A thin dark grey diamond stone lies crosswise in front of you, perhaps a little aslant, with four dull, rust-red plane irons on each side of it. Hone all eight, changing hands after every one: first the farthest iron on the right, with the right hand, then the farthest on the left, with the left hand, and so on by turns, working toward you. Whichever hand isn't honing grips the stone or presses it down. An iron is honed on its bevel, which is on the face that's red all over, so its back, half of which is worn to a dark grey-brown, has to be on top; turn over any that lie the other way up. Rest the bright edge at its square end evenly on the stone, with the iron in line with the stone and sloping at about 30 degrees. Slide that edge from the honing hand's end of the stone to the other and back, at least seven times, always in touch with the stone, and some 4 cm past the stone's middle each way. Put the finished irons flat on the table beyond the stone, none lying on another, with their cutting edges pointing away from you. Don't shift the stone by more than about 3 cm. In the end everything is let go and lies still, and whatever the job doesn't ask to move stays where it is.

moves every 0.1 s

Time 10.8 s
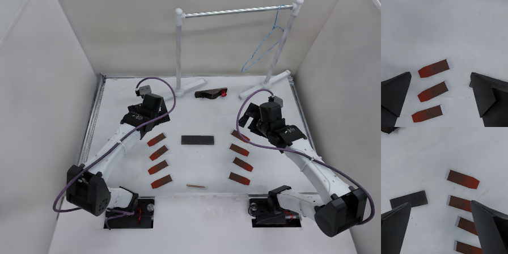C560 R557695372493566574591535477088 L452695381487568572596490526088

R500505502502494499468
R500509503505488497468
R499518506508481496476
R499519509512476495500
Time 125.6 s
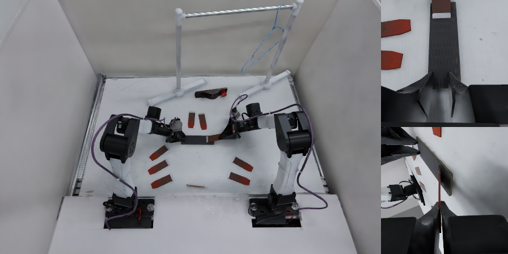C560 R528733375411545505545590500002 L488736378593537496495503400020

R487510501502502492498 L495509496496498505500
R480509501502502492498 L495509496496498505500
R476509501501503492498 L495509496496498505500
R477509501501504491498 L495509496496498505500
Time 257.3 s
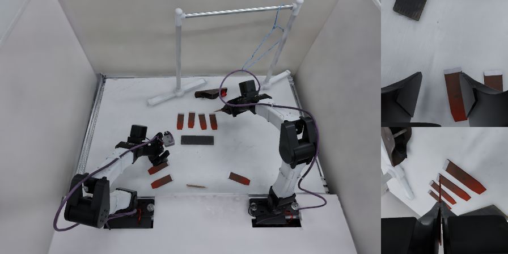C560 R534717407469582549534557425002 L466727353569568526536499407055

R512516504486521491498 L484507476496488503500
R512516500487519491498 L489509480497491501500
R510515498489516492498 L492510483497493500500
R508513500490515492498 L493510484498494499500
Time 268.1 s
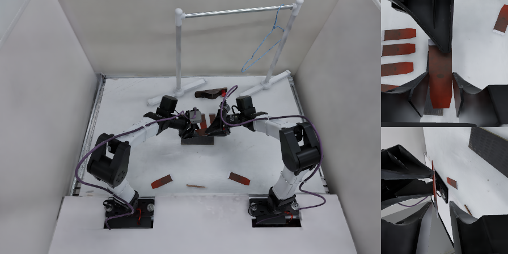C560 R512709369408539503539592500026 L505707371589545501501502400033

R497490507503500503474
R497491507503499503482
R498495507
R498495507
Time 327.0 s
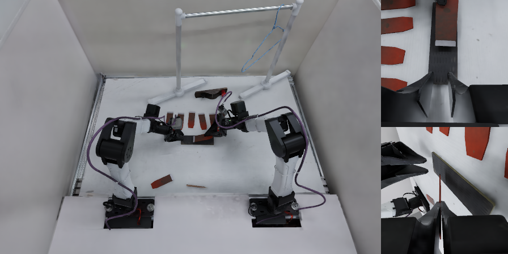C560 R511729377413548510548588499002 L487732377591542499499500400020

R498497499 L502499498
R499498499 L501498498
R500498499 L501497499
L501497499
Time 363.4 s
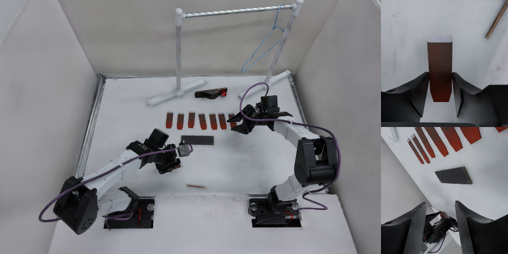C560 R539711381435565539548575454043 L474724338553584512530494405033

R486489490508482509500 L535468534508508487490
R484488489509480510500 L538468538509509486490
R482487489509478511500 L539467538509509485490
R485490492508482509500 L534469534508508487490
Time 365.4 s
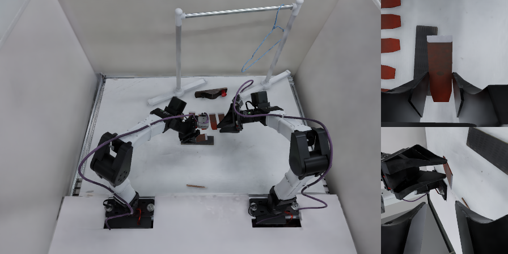C560 R524702370408538508539592505043 L502714367573568501504497400033

R491502499497497503500 L515475515505504491490
R492503499497497503500 L513476513505503492490
R494503499496498503500 L512476511505503492490
R494503499496498503500 L511477510505503493490
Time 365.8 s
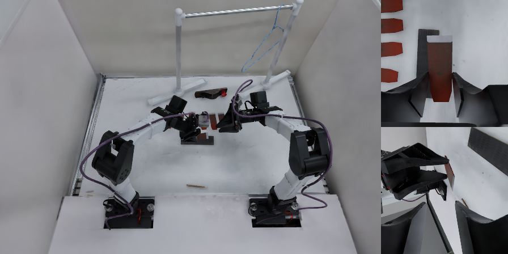C560 R523701370408538508538592506043 L503713368574567500502497400033

R495504498495498502500 L511477510505502493490
R495504498495497502500 L510478510505502493490
R496504498496497502500 L509481508504502494490
R497502498497498502500 L506487505503501495490
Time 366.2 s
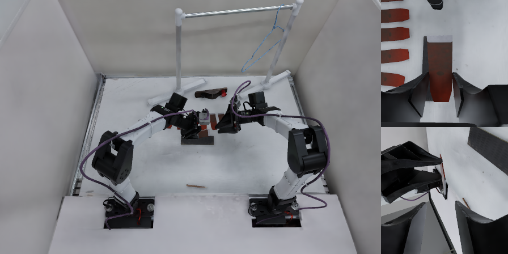C560 R522703370407537505537593503043 L505709370577564501501500400033

R498497499 L503492503502501497490
R499495500 L501496501
R499496501 L500498501
R500497501
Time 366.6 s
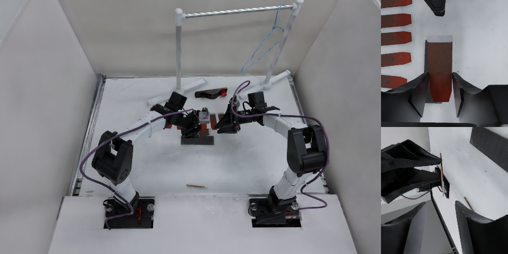C560 R522702370407536504536593503043 L505708370578562500500501400033

hold
hold
hold
R490511500499502497500
R480522500498503495500
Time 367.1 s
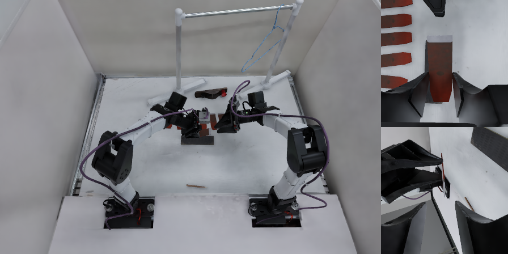C560 R521702370407536504536593503043 L505708370578562501500501400033

R478526500499504494500
R478528502499505495500
R482526507499506496500
R487512510501504499483
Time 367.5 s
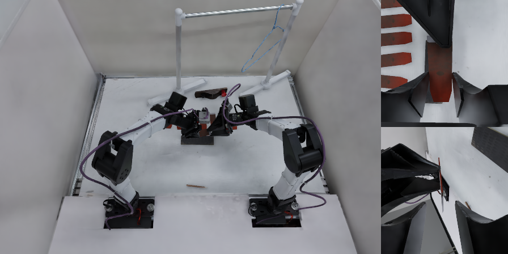C560 R513706368407538503538593502041 L505708370578562501500501400033

R491501510502501502483
R497498508502501502486
R499499507
R499501506502501501473
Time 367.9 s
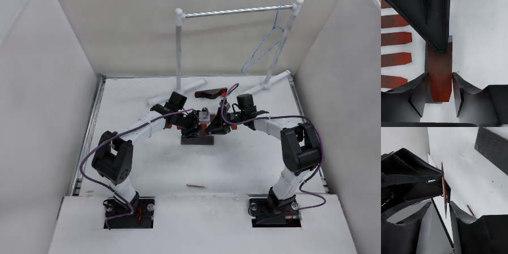C560 R512706369407536503536593502022 L505708370578562501500501400033

R500502505501501500474
R500503505501501500483
R499500502 L500503499
R499500502 L500503498
R499500502 L500503499
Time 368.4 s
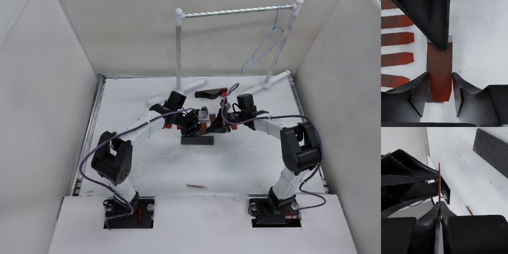C560 R512706370407537504537593502002 L505707371579562502500502400033

L499503499
L500503499
R500500501505499502498 L499502499494498497531
R500500501510499504498 L499502499489497492531
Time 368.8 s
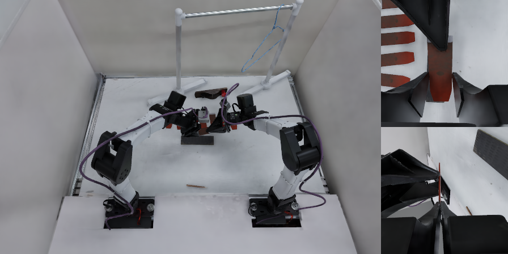C560 R511706371407536505536593504002 L505707371579562502501502400047

R500501500515498507498 L499502499484496487530
R502503497518498508498 L499503498479495483500
R503503496519498509498 L498508495474495482500
R502500498521498509498 L499512492471496481500
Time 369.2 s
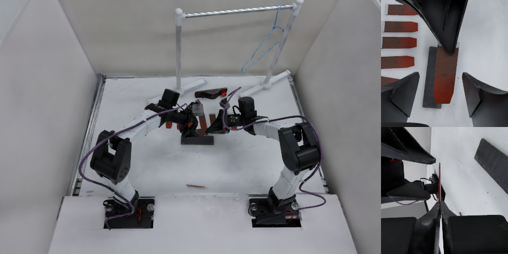C560 R511708370404528507529594519002 L504705374587550501506490401063

R502497500523498510498 L500512491470496480500
R503497501523499510498 L500510491470496480500
R504498501523499510498 L500506492471496479500
R504501501522499510498 L500504493472497479500
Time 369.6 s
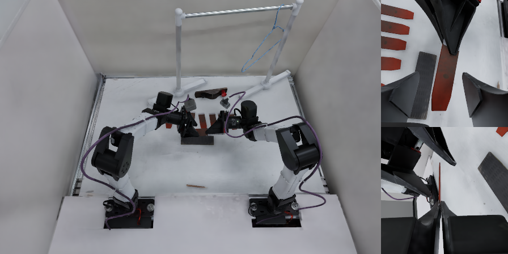C560 R511707369402517508519590539002 L503707374594533498509467406063

R504501501521499509498 L499503494472497479500
R504501501522500509498 L498502495473497479500
R504499501522500510498 L498501496473497479500
R505499502522501510498 L497499496474497479500
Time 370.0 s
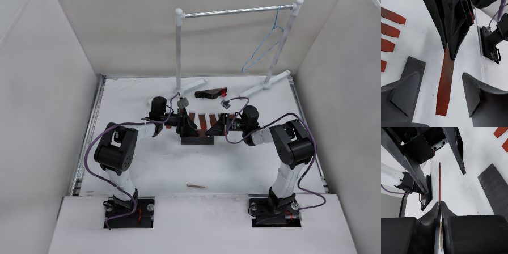C560 R510709368400506506509582556002 L503709374599514498507444417063

R505499502520501509498 L497497497477497480488
R506497502519502509498 L497494496480497482488
R506495503514503506498 L496493495486498487471
R506496504508504504498 L496493494491499491479
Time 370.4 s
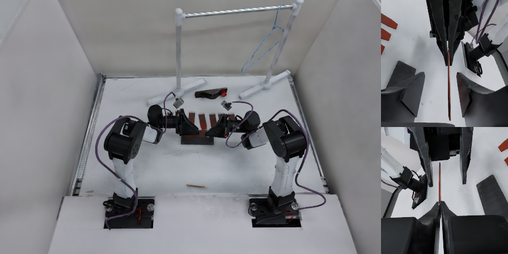C560 R510709368400497503500572570002 L503709374600499500499431427040

R506497504503505502498 L496494495494500495485
R505500505500505501498 L496500496495500498500
R505502505498506500498 L496507497494500500500
R505504506497506500498 L496511498494499501500
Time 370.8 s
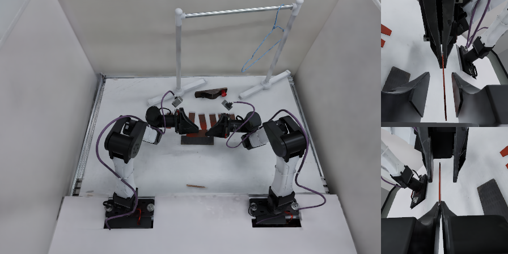C560 R511708367400496503499569572002 L503705374600495499496432427032

R505504506497506500498 L497511498494499501500
R503501506498505500498 L498510498495499501500
R501500505499503500498 L499505499
R500500503
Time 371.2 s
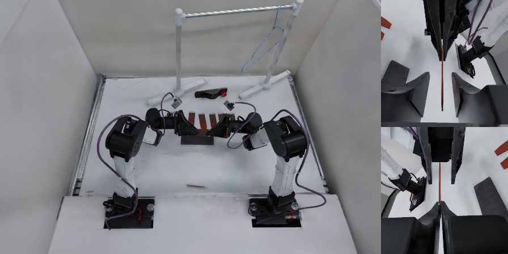C560 R512708369400496507502571571002 L502708373600496500497428431032

hold
L500500501501499500468
L500500501501500500468
L500500500501500500479
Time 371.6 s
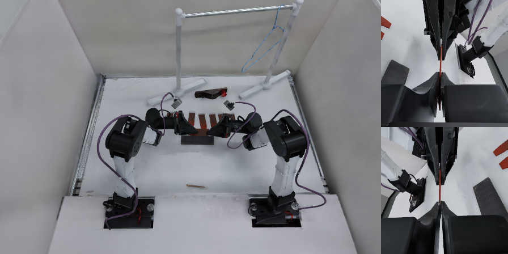C560 R512709369400496508503571570002 L502708373600496500497428431002

hold
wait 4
R500499499500500500514
R499499499500500500514
R499499499500500500513
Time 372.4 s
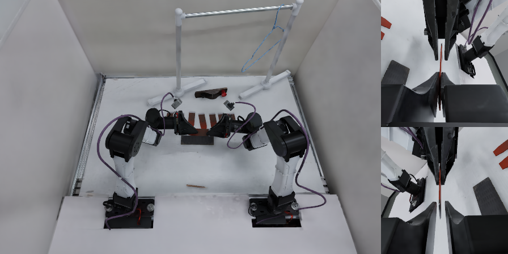C560 R512709369400496508503571570014 L502708373600496500497428430002

hold
hold
hold
hold
R509499499501500500511
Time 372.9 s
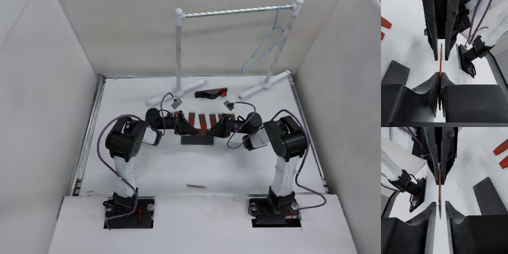C560 R512709369400496508503571570016 L502708373600496500497428430002

R518500499501500500511
R521502498506498497500 L496501501494498503498
R521504497512496493495 L492502502488496507498
R514511496518493490494 L488507505483494510498
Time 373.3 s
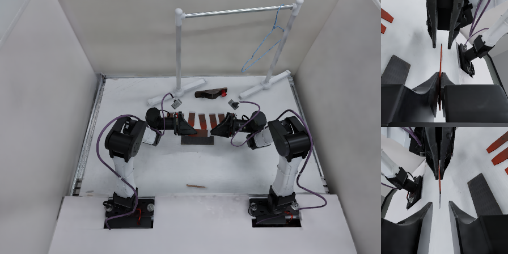C560 R517709370400499508505568573023 L501710373600500501501423436002

R509519497522491487495 L485506507481493512498
R506529501523491485500 L487511509480493514498
R504536504523491484500 L489517510478493515498
R502537503523491484500 L493518511478493515498
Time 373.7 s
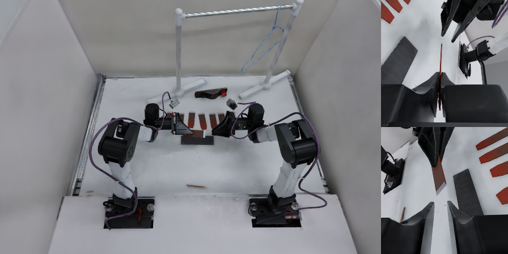C560 R519715373401511503508549587020 L496716375599514508516412454002

R501537501523491484500 L495517511479493515498
R500537500524491483500 L496516510479493515498
R499536499523492484500 L497514510480494514498
R497530496517493487500 L498510508485495510498
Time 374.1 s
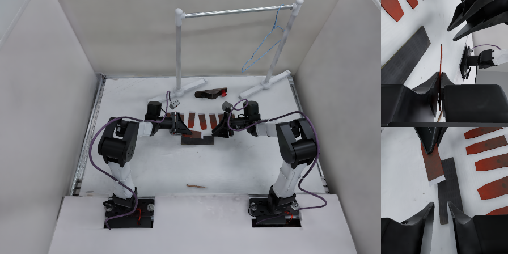C560 R519723375403525502509527596020 L495722377595530510531409474002

R498528496514493489500 L498511506486496509498
R498525498512494490500 L499513504487497508498
R497522500511494492500 L500511505489498507498
R497522499510495493500 L501508506491498506498
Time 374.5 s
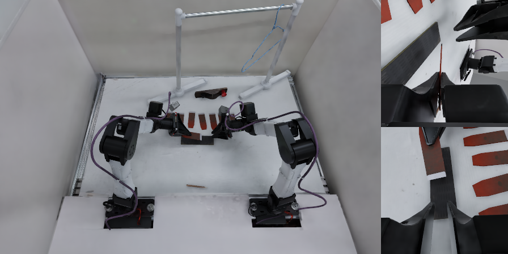C560 R519727375406533502507514599020 L494726378591539509540409488002

R497520498507495494500 L502504505493499504498
R497519498507495494500 L503503505493499504498
R497518497508495493500 L504502505492498504498
R496518497509495493500 L504502505491498505498
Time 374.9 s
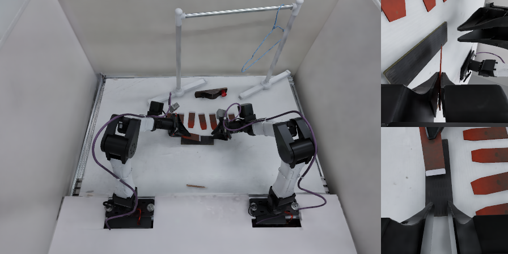C560 R519731376408539503505505600020 L493729378589545508546411496002

R497515497506496495500 L504500504493499503498
R497512497503496497500 L504497504495499501498
R498510496500497498500 L504496503
R498509495499497499500 L505494503
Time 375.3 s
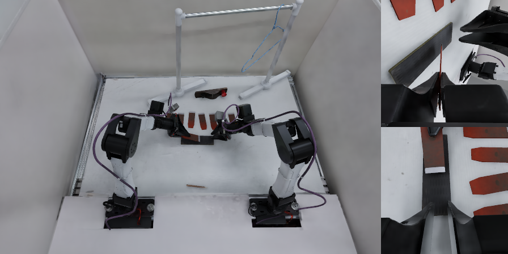C560 R519732376409542504504499600020 L492731378587548508549413501002

R497508496 L505494503
R497507496 L505493503
R497506496 L505494503
R497503497 L505494503
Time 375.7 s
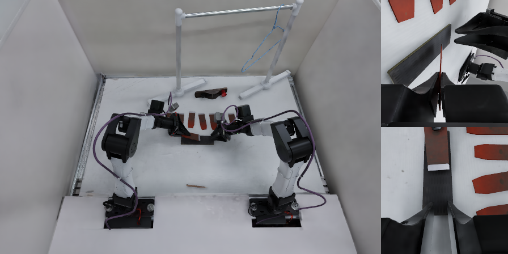C560 R519735376410543502502500600020 L493730379587548508548412502002

R498500498 L504496500
R499498499 L503498498
R499498499 L502499497
L501499498
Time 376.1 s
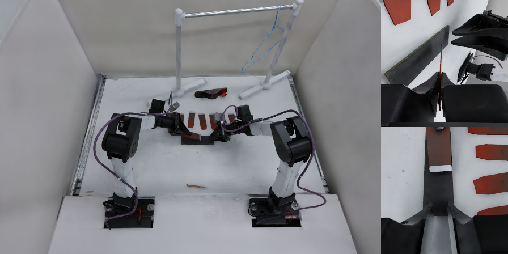C560 R519735375410543501502500600020 L493729379587548508548412502002

hold
hold
hold
R501504499 L490500496501504497498
R504509498 L479501493502507495498
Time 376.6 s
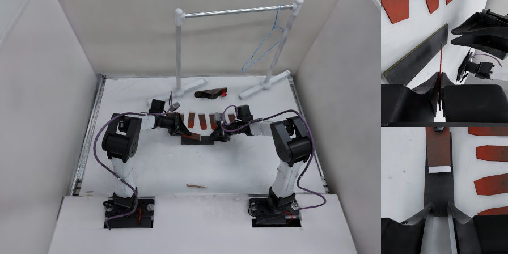C560 R519735375409542501501500600020 L493729378588547506547412501002

R504512498 L469505493501507494498
R504514499 L462507496502506495498
R504513499 L463510493501503496498
R504512499 L468512487499502497498
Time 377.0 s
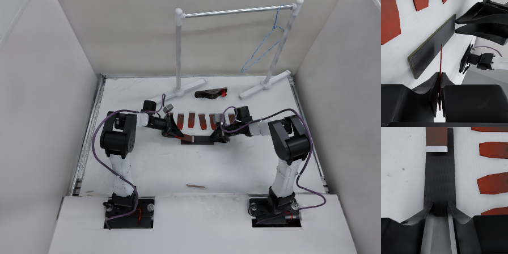C560 R519737375409542500500501600020 L484732378590543503543410500002

R504511499 L476510486
R504511500 L481509487
R504512500 L482514489499501502498
R505513499 L483518492500500506498
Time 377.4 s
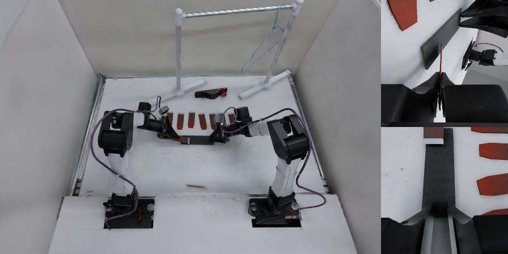C560 R518738375409541500500500600020 L479734377591542502542409500002

R506515498 L493515500503498508498
R507516498499502498500 L502513507504497511498
R507516497499502497500 L512511507504498510498
R507517497498502497500 L518509506503498509498
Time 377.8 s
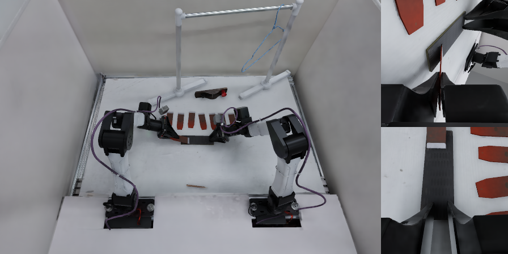C560 R518738376408539499499498600020 L480735378589545504545411499002

R508517497498503496500 L522509504503498509498
R508517496498503496500 L522509504503498509498
R508515496498503496500 L522509504502497509498
R508513497498503495500 L521508504502496509498
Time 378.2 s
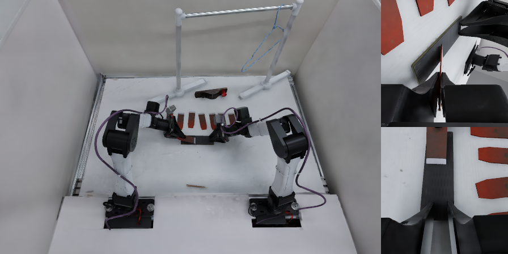C560 R518738376408538499498498600020 L488735378589546502546411498002

R508512497497503495500 L522508504502496509498
R508513497497503495500 L522508504502495509498
R508513497497503495500 L522508504502495509498
R508513497497503495500 L522508504502494509498
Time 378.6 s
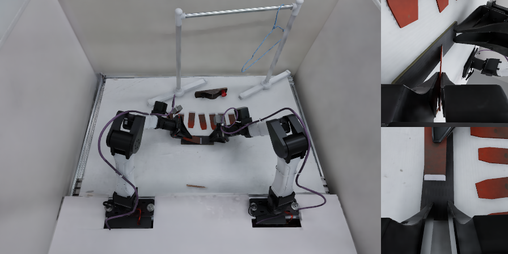C560 R518738376408538499498497600020 L495735378588548502548412499002

R508512497497503495500 L521508504502494509498
R508512497497503495500 L521508504503493508498
R508512496497503495500 L498510502502496507498
R507512496497502495500 L476511501502498506498
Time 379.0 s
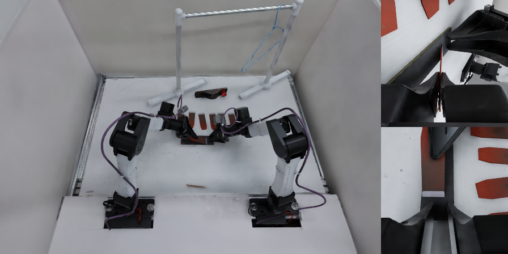C560 R518738376407538499498497600020 L502734377587549502549413499002

R506511496497502496500 L465512500501500505498
R506511496497502496500 L453512498501500504498
R505511496497502496500 L447511498502500504498
R505511496497502496500 L446511498503500503498
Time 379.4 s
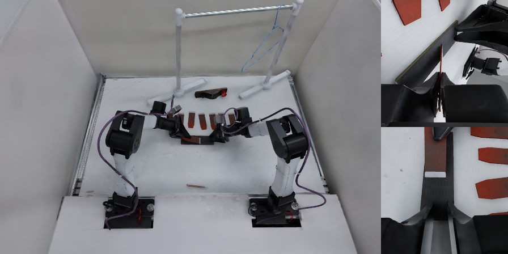C560 R518738376407538499498497600020 L491735378588547502547412499002

R505511496497502496500 L445510496503499503498
R505511496497502496500 L444510494503498504498
R505511496497502496500 L455509493503499504498
R505511496497502496500 L478510496503499506498
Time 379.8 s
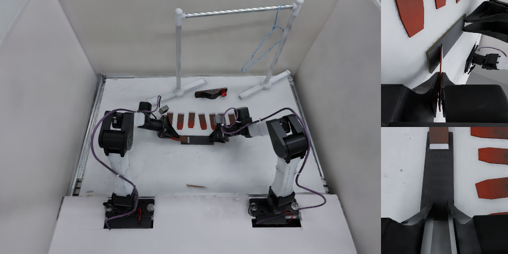C560 R518738376407538499498497600020 L478735379589545505545411500002

R505511496497502496500 L499510499503500507498
R505511496497502496500 L513509500503500508498
R505511495497502496500 L521509501503500508498
R505511496497502496500 L524509501503500508498
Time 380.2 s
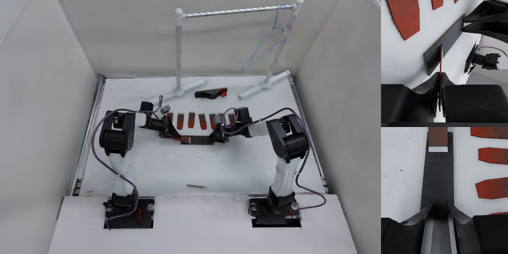C560 R518738376407538499498497600020 L482735378589545504545411499002

R505511496497502496500 L522509502503499508498
R505511496497502495500 L521509503502497508498
R505511496497502495500 L520509504502496508498
R506511496497502495500 L521509504502496509498
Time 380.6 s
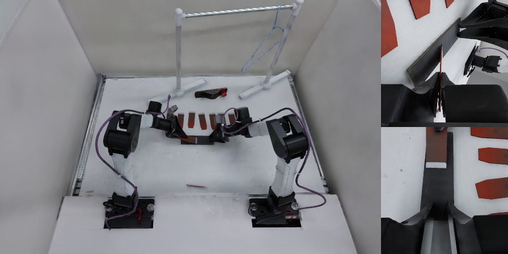C560 R518738376407538499498497600020 L490735378588547502547412498002

R506511496497503496500 L521509504502495508498
R506511496497503495500 L521509503502495508498
R506511496497502495500 L521509504502494508498
R506511496496502495500 L521509503502494508498
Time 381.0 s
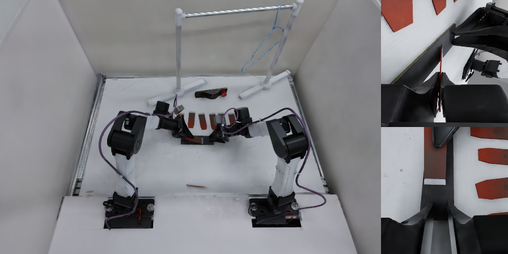C560 R518738376407538499498496600020 L498734378587548502549413499002

R506511497496503495500 L520508503502493508498
R506511496496503495500 L498510501502496507498
R506511496496502495500 L475512499501499506498
R506511496496503495500 L464512499501500505498
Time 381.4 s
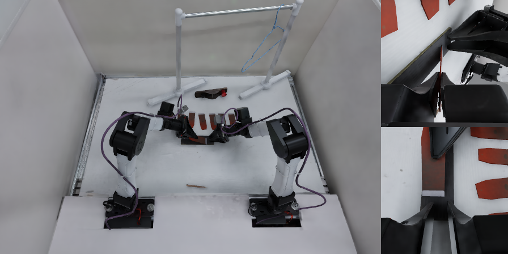C560 R518738376407538499498496600020 L500734377587549502549413498002

R506511496496503495500 L453512497501500504498
R505511496496502495500 L447511498502500503498
R506511496496503495500 L446511497502500503498
R506511496496503495500 L444510495502499503498
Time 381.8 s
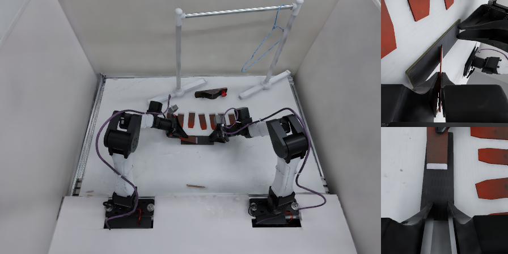C560 R518738376407538499498496600020 L488735378588547503547412499002

R506511496496503495500 L445510493502499503498
R506511496496503495500 L456509492503499504498
R506511496496503495500 L478510495503499505498
R506511496496503495500 L500510499503500507498
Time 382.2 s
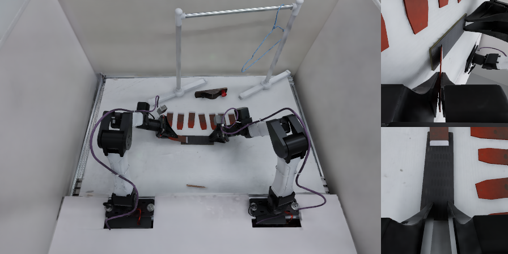C560 R518738376407538499498496600020 L477735379589545506545411500002

R506511496496503495500 L513509500503500508498
R506511496496503495500 L521509500503500508498
R506511496496503495500 L523509501502500508498
R506511496496503495500 L522509502502499508498
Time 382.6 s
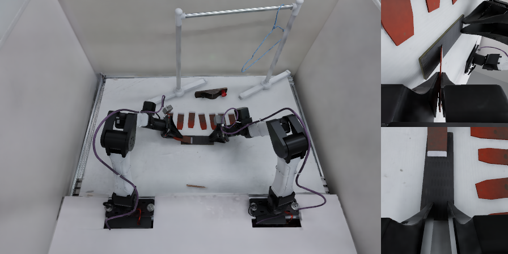C560 R518738376407538499498496600020 L484735378589546503546411498002

R506511496496503495500 L521509503502498508498
R506511497496503495500 L521509504502497508498
R506511496496503495500 L521509504502496508498
R506511496496503495500 L522509505502495508498
